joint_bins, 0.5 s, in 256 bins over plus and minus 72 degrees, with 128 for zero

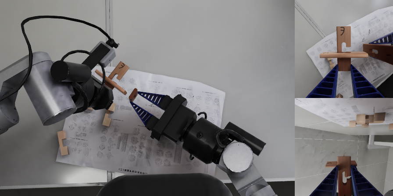R joints 4 -22 25 -102 -97 27 -2, 345 11 126, 58 77 -28, -81 59 -7, 28. L joints -47 50 -42 -116 60 81 64, 366 91 150, 22 -31 -93, -63 -77 11, 27. Camera 143 -8 1129, 20 -1 -98, -3 -100 0

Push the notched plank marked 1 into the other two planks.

126 130 129 131 128 128 127 0 128 128 128 128 128 128 128 0
